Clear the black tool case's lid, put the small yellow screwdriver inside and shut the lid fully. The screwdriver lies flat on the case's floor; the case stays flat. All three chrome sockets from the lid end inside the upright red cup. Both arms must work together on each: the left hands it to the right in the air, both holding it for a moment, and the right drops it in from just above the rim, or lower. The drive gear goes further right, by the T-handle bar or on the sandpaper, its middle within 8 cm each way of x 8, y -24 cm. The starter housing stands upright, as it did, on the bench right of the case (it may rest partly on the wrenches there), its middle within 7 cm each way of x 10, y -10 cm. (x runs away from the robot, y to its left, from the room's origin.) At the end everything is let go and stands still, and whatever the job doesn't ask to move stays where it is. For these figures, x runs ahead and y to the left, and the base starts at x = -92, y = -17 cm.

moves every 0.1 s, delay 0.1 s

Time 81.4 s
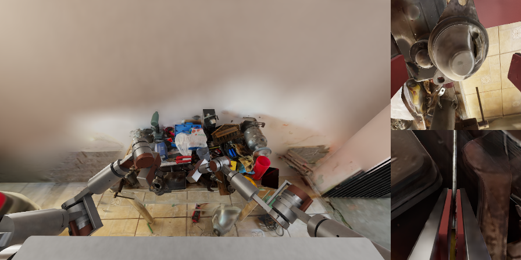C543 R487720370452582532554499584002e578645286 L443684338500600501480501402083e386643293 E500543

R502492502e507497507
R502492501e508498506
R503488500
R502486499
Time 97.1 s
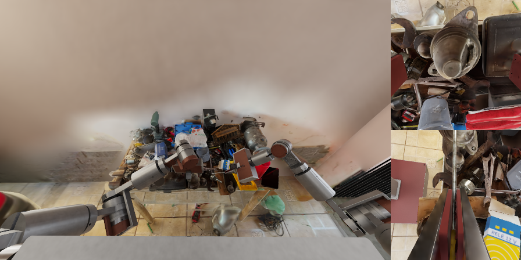C543 R543677346443581513496482598002e639641279 L494689347512599511401511502085e422640294 E500543

L501520484505473487500e487533452
L498517482504472486500e486532447
L494513481503471485500e487528444
L490508481503471485500e487524442
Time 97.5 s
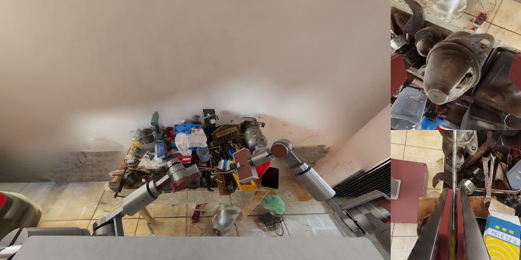C543 R543677346443581513496482598002e639641279 L494696341524594525413532463085e417653274 E500543

L486505481502471485500e487520441
L484502481502472485500e488516441
L481498482502474486500e488511444
L479496483501476487500e489507448
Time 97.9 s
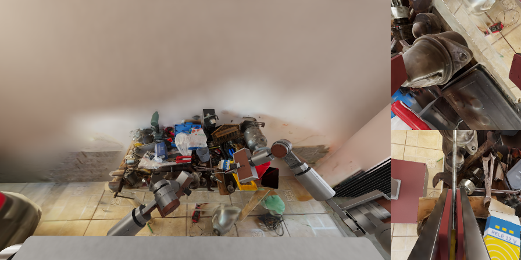C543 R543677346443581513496482598002e639641279 L488697334531586540445550433085e411661250 E500543

L479495485501479488500e490504453
L480494486501482490500e492502459
L482494488501485492500e493500466
L486495492501489494500e495499475
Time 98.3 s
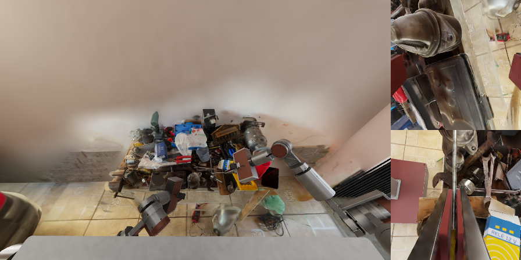C543 R543677346443581513496482598002e639641279 L480694329531580551477558422085e407663233 E500543

L492497495500494497500e497499486
L497499498e499500495
hold
hold
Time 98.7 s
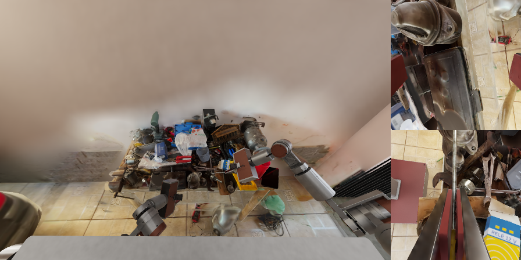C543 R543677346443581513496482598002e639641279 L477693327530579553485559421085e406663227 E500543

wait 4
L498501501e498500499
L493505502501497501500e496500499
L486510504501494503500e494500498
L479515506502491505500e493500498
L474517508503489506500e491500498
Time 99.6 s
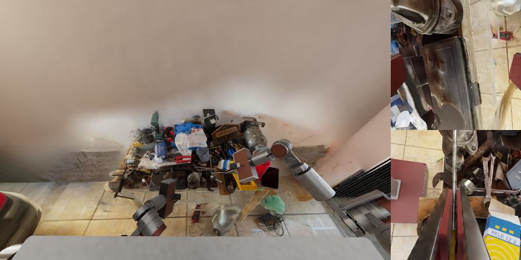C543 R543677346443581513496482598002e639641279 L473695329524579557490560421085e404663226 E500543

L470518509504488506500e489500498
L465518510506487507500e486500498
L463517510508487508500e485499497
L463515510510488507500e484499497
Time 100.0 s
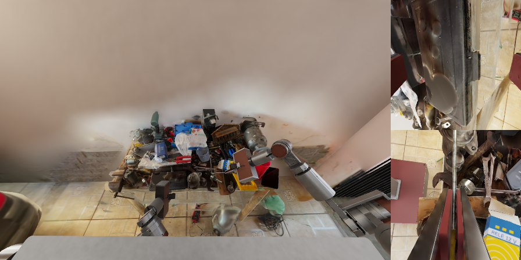C543 R543677346443581513496482598002e639641279 L459703333505576565500565424085e400663226 E500543

L464512509511489506500e483499497
L465511508513490507500e482498498
L469508507514492506500e482498498
L473506505515495505500e481498497
